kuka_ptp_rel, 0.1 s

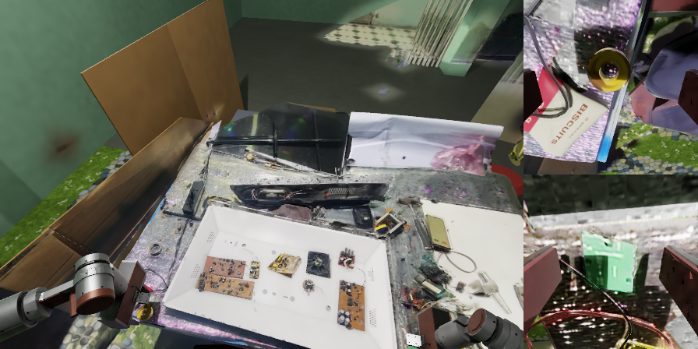R joints 81 -100 -52 -106 -2 93 -111, 192 -456 44, 0 0 -100, 95 -32 0, 61. L joints -93 -56 148 -117 -19 89 30, 310 371 86, 1 0 -100, -100 3 -1, 84. Torso joints 140. Base. Camera 62 -2 922, 70 -1 -72, -1 -100 0

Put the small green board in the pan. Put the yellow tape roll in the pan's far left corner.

R: GRIP(60.4)
L: PTP_REL {A1 0.20, A2 0.00, A3 0.00, A4 0.88, A5 0.30, A6 -1.02, A7 0.48}
